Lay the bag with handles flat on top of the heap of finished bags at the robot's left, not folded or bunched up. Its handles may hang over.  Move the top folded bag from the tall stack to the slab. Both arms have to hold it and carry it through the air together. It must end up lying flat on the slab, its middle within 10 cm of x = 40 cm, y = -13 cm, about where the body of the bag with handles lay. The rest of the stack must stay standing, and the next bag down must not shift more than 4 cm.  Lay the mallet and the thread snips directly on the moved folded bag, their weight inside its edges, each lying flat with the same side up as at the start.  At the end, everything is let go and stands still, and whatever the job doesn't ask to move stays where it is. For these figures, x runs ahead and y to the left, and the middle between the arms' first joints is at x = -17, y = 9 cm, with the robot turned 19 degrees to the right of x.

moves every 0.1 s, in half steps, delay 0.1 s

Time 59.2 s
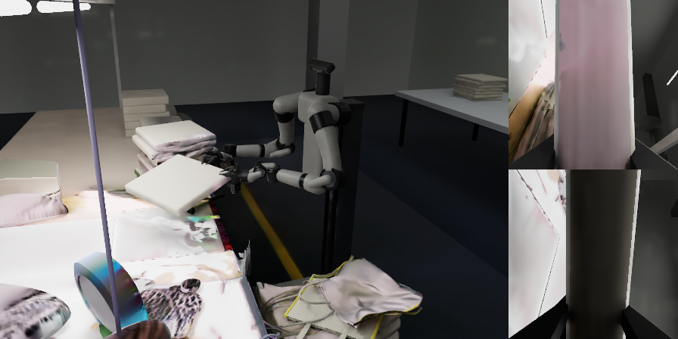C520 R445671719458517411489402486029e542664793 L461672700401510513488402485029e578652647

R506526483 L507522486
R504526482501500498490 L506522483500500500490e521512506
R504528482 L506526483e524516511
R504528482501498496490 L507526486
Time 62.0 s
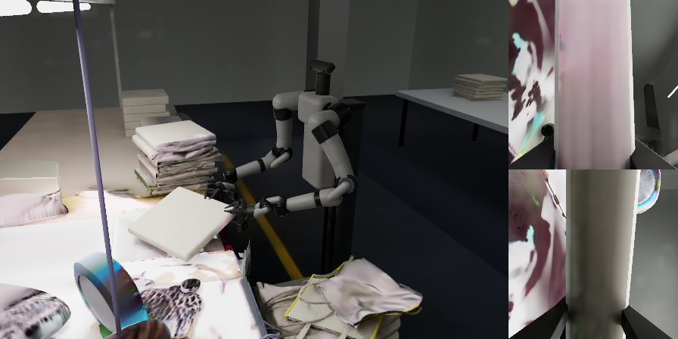C520 R450703693463523410486403481029e537667775 L468704675401513510485403480029e593660654

R507526481 L504522484
R506522483 L505520487502500501490e503510514
R504520484503498497490 L502518488e505512517
R502520488 L502516490
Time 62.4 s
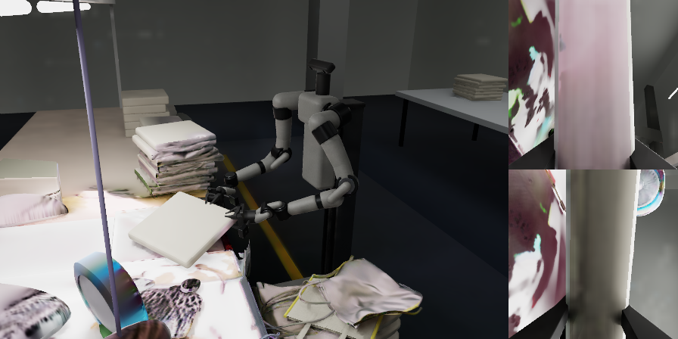C520 R451707689463524410486403480029e536667773 L469708672401513509485403479029e594661655

R501514496 L501510496
R502512494 L501508496
R503512492 L502510494
R504514489 L503512492500500500490e502508513
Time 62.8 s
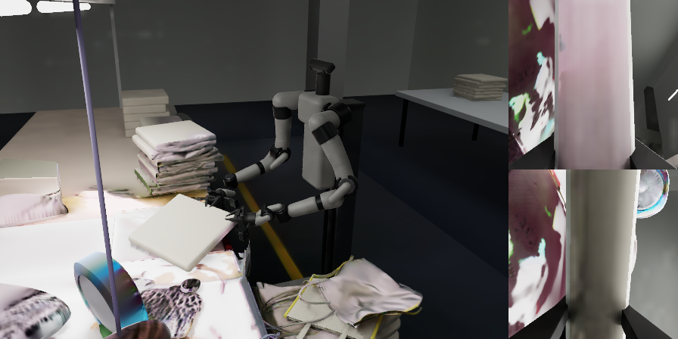C520 R451709688464524410485403480029e534666771 L469710670401514509485404479029e594662657

R503512491 L501508492e503510516
R503512492 L502510494
R502514494 L503512499
R503512497 L503512499
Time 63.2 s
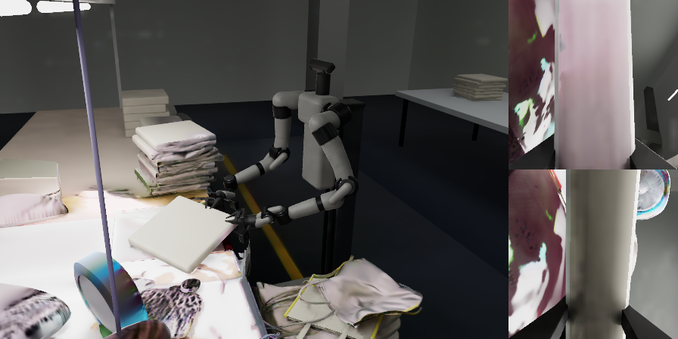C520 R452710686464524410485403480029e533666770 L469711668401513509485403479029e594663658

R503514497 L502510501
R503516499500500500490 L501512503499500502490
R503520499 L501516503e497508514
R504518501500500500490e497500484 L503516503497500501490e497508514
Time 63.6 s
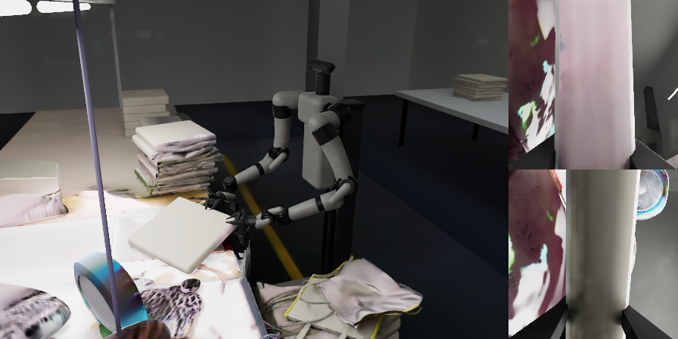C520 R451711686464522410486403481029e532665769 L469712668401512509486403480029e594664659

R504516501e497500484 L502516505
R504520501498500499490 L504518506497500501490
R503522503 L504518506
R503520503500500500490 L504516506499500502490
